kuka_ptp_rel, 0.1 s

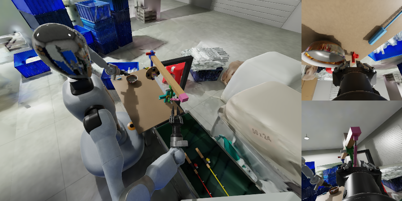R joints -60 12 -5 95 104 27 -63, 452 -245 668, 47 80 37, 88 -40 -26, 28. L joints 73 21 15 -118 64 23 25, 414 547 435, 71 31 -63, -39 92 1, 23. Camera 75 -585 1304, 32 57 -76, 87 -49 0

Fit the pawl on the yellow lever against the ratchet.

L: PTP_REL {A1 -0.87, A2 -0.20, A3 0.62, A4 -0.08, A5 0.21, A6 -0.40, A7 0.11}
L: GRIP(0.0)
